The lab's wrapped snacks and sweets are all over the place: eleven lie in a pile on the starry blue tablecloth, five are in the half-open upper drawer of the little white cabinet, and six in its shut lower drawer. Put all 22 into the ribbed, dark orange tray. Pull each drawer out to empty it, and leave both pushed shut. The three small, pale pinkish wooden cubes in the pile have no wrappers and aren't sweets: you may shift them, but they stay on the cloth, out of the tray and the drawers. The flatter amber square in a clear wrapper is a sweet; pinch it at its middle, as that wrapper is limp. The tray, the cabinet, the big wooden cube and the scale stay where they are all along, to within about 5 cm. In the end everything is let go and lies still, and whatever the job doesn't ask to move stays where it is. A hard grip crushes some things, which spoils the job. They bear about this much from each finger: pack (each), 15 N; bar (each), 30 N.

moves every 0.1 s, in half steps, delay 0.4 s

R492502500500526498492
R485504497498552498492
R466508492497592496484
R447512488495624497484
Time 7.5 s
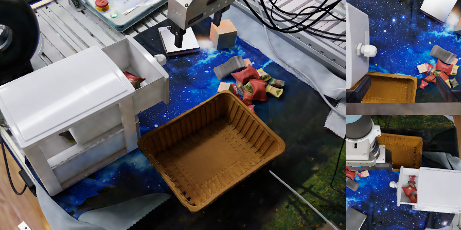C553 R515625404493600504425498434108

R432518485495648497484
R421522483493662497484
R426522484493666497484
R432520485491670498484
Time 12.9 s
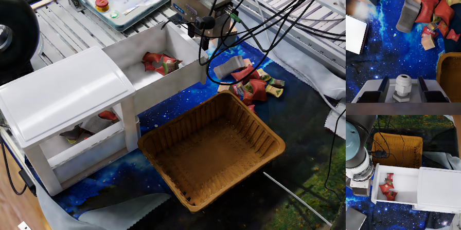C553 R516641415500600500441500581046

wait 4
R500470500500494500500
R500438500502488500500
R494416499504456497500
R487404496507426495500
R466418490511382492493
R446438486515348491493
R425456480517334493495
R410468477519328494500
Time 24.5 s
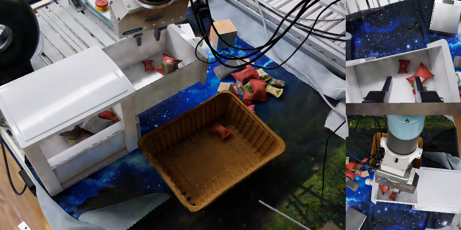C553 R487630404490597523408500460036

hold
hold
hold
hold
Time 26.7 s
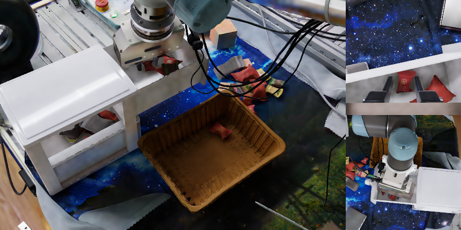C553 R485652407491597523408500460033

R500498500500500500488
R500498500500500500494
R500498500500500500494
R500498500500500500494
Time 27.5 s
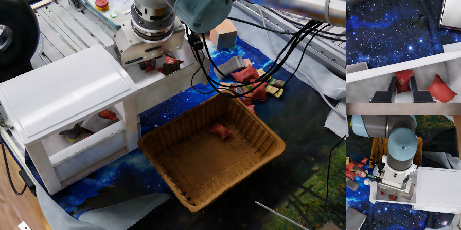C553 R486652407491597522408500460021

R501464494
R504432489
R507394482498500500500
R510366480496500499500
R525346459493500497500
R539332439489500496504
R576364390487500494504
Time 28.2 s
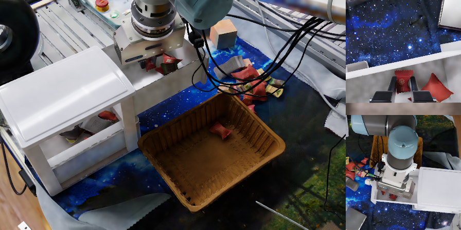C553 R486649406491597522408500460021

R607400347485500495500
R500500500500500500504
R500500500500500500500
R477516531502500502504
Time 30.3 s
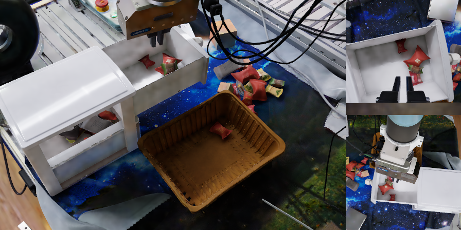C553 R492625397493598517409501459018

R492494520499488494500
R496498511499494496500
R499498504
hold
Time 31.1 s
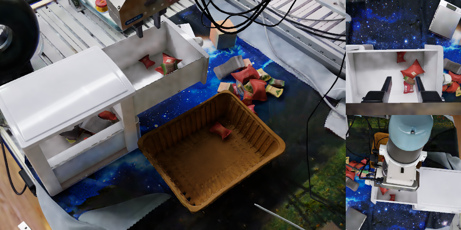C553 R488623405500599515418509443038

R481598528
R481638530
R488652525
R498658519
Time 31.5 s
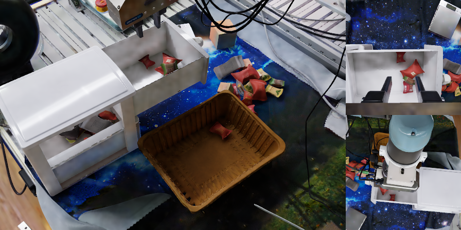C553 R488624405500599515419509443038

R503626514
R504594509
R503558506
R503534504
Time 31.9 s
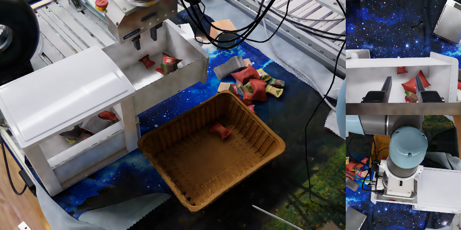C553 R485638408500599515419509442038

R502518502
R502510502
R502506502
hold
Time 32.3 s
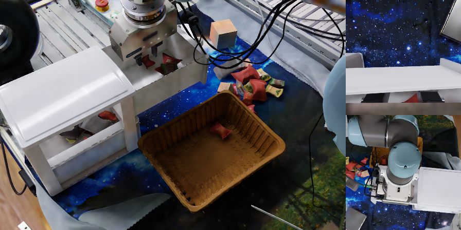C553 R485650410500599515419509442038

R502500500500500500494
R500500498500500500494
R500498498500500500488
R500498498500500500488
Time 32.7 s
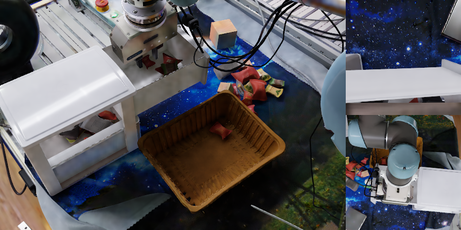C553 R486652410500599515419509443038

R500498500500500500488
R500496500500500500488
R500498500500500500488
R500496500500500500489
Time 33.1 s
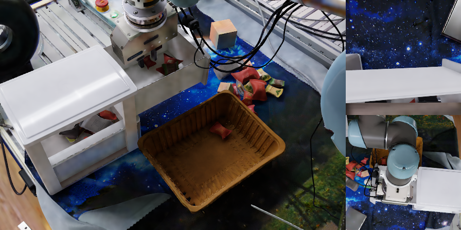C553 R486652410500599515419509443027

R500496500500500500494
R500496500500500500494
R498498500500500500494
R498498500500500500504
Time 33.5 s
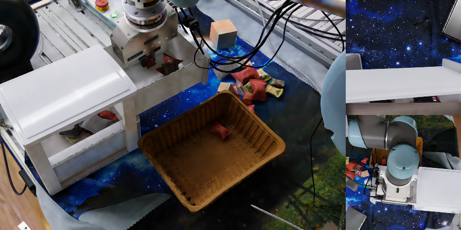C553 R486652410500599515419509443021

hold
hold
hold
hold
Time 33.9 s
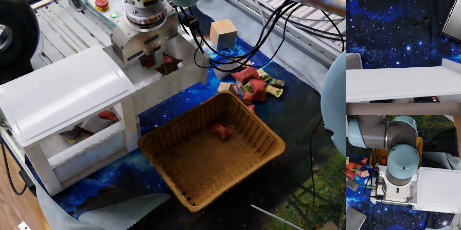C553 R486652410500599515419509443021

hold
R501474496
R501444494
R502406489
R504376487
R517352472498500500500
R530336457494500501500
R563358415492500502500
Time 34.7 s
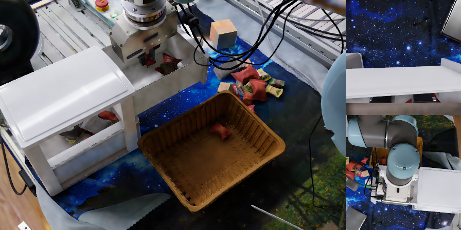C553 R486649409500599515419509443021

R594386376490500502500
R620432342490500502500
R640472318490500500500
R642506316490500500500
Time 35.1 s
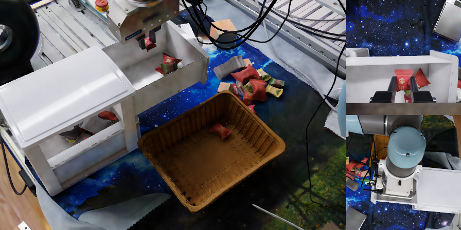C553 R487633407501599514419508442021

R639528321490500500500
R616576349490500500500
R594618376490500500500
R559672424490500500500
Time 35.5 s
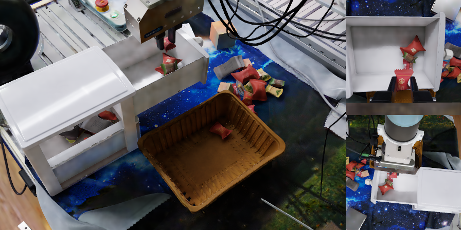C553 R500623390500600510419506442021

R529712462490500500500
R510728486492500500500
R500730500492500502500
R498710502494500501500
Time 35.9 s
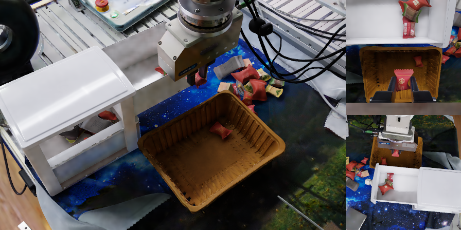C553 R514630371500600506419503442021

R500686502
R502638500
R502596498
R502558498
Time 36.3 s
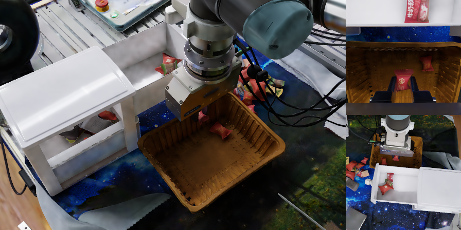C553 R516656368500600502419501442021

R502532498
R502518498
R502510500
R502504500500500500514
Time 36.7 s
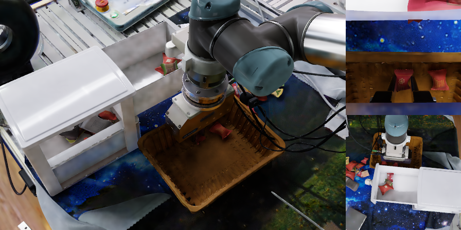C553 R516674368500600501419500442021

R502502500500500500512
R502498500500500500509
hold
hold
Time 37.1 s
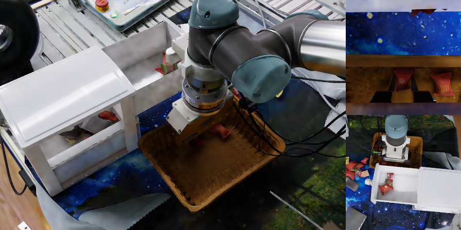C553 R516677368500600501419500442021

hold
hold
hold
hold
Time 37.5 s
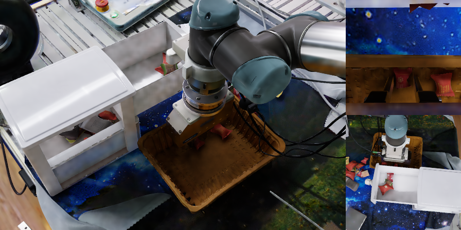C553 R516677368500600501419500442032

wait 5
R500468500
R500434500500502500500
R500380500505508503500
R500338500507514505500
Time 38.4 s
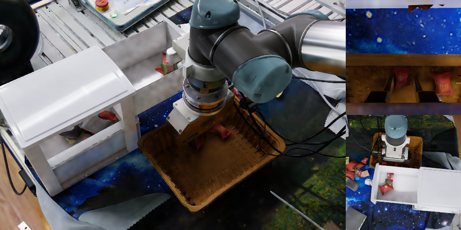C553 R516677368500600501419500442032

R498302502516524509500
R497280507523532514500
R485280527530540517500
R475288548534546518500
R448324591538550517524
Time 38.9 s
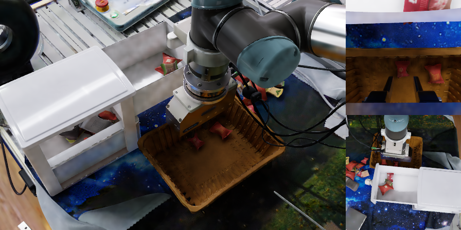C553 R516664368499600502417500444032

R427360630540552515524
R413420653535548514516
R404470667532542510500
R424518633526532507500
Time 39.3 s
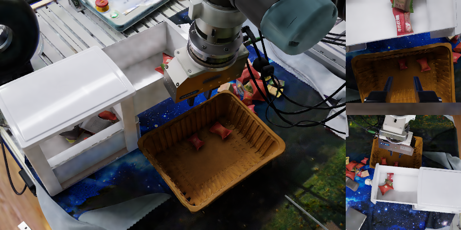C553 R514639372494599514409500458036

R445552594519524504500
R471554550513514502500
R491548516506508501500
R500536500
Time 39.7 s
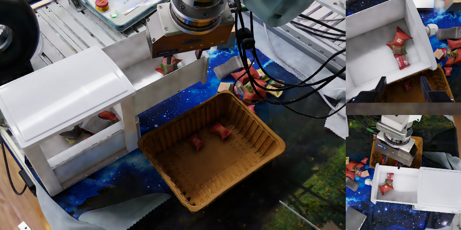C553 R505626388493595530403500477056

R503524495
R503514495
R502508498
R502504498
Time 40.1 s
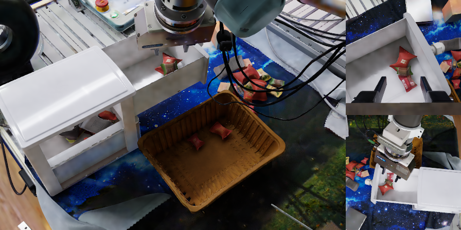C553 R500631397494593537401500484056

hold
hold
hold
hold
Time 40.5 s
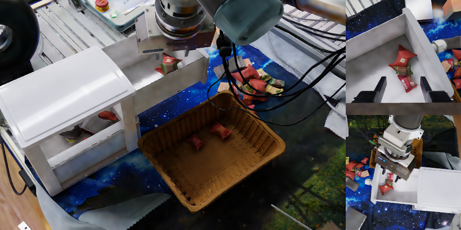C553 R501634396494593537401500485056

R498528509
R497560517
R495580525
R495594529
R497574525
R498552519
R500530510
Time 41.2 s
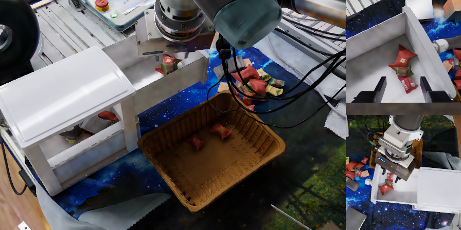C553 R500636397494593537401500485056

R501518506
R501510504
R500508502
R500506502500500500494
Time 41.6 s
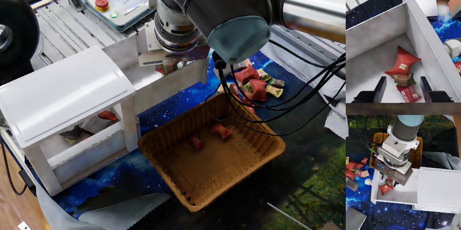C553 R500645400494593537401500485056

R500504500500500500494
R500502500500500500488
R500500500500500500488
R500498500500500500488
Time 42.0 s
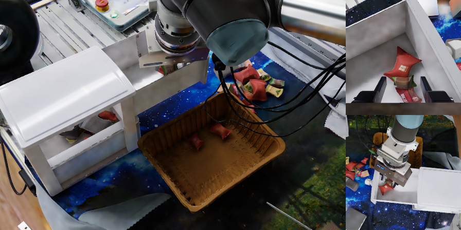C553 R500646400494593537401500485055

R500498500500500500488
R500498500500500500488
R500498500500500500494
R500498500500500500494
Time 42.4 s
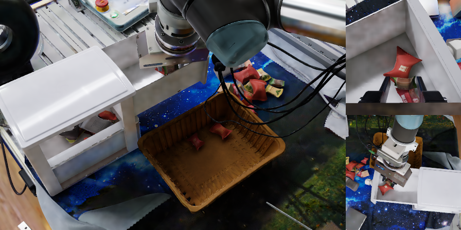C553 R500647400494593537401500485042

R500498500500500500494
R500498500500500500504
hold
hold
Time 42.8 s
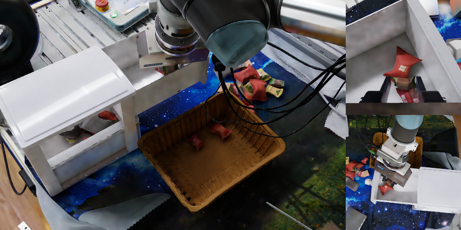C553 R500647400494593537401500485041

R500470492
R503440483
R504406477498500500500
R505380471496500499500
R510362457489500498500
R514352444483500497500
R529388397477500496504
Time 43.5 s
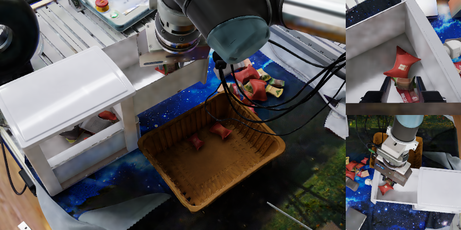C553 R500644400494593537401500485041

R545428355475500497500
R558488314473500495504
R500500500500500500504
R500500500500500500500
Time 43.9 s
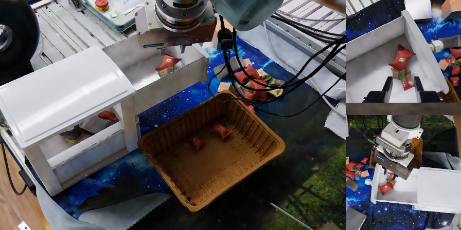C553 R501628395495594533401500485034

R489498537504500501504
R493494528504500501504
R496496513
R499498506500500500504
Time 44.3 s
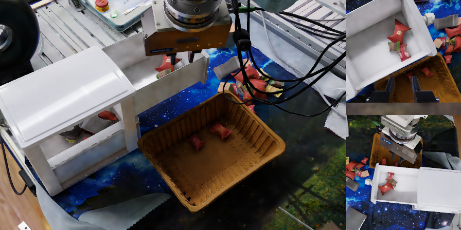C553 R505623381496597525401500485027

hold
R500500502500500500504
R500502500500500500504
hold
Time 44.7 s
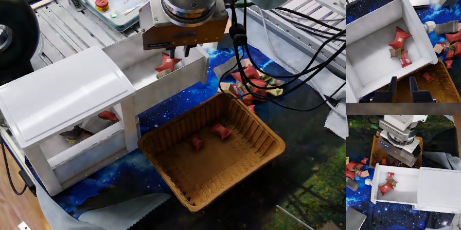C553 R504622385496596527401500485020

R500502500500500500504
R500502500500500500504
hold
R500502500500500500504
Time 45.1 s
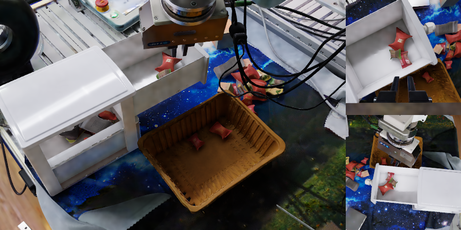C553 R504622385496596527401500485012

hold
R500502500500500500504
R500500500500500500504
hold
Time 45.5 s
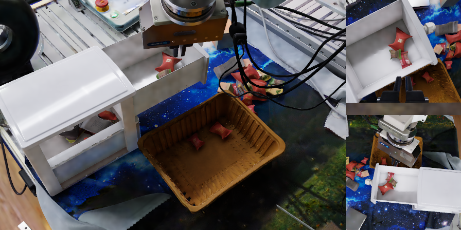C553 R504622385496596527401500485005

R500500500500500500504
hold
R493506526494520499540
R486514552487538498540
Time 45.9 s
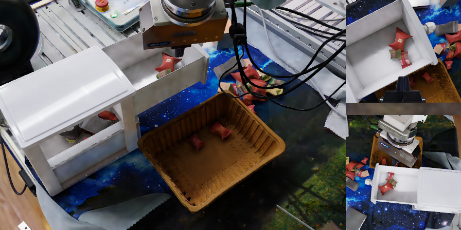C553 R504622385496596527401500485000

R473526593480564500540
R465536627476582501520
R465538623476580501507
R468536610478570502500
R478526578486550503500
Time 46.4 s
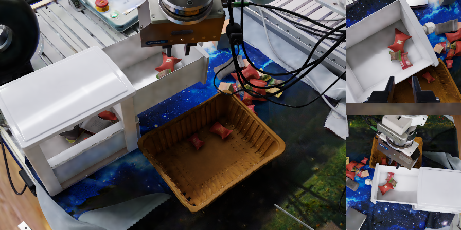C553 R503623388497597525400500491035

R487516547492530502500
R493508526496516501500
R496502513498508500500
R499500506
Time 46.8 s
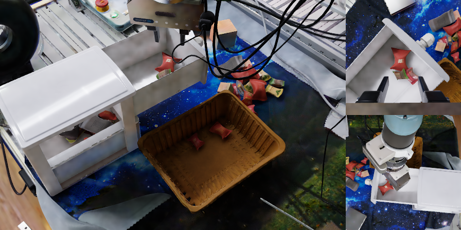C553 R499627402504599515403500522048

hold
hold
hold
R500532498
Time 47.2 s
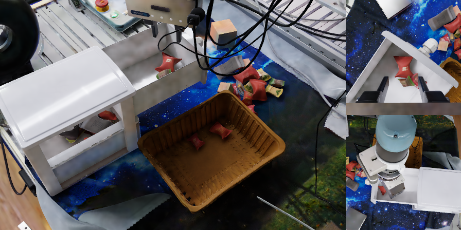C553 R498629406504599512405500532048

R501568496
R503608493
R505638493
R505626495
R504604497
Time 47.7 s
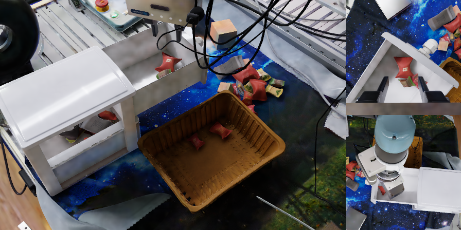C553 R498630406504599512405500533048

R504570499
R502542500
R502524500
R502514500
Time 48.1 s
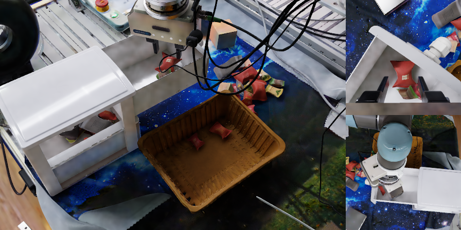C553 R498643406504599512405500533048

R502508500
R502506500
R500504498500500500495
R500502498500500500495
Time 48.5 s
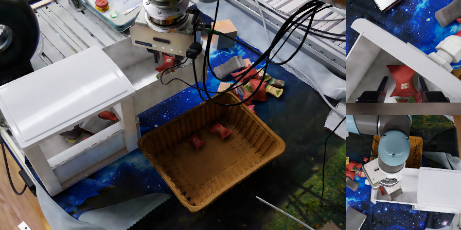C553 R499649406504599512406500533048

R500500498500500500493
R500498500500500500493
R500498500500500500493
R500498500500500500493
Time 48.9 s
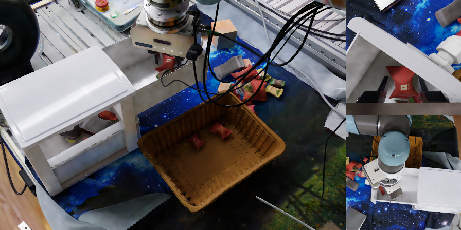C553 R499650406504599512405500533046

R500498500500500500493
R500498500500500500493
R500498500500500500493
R500498500500500500493
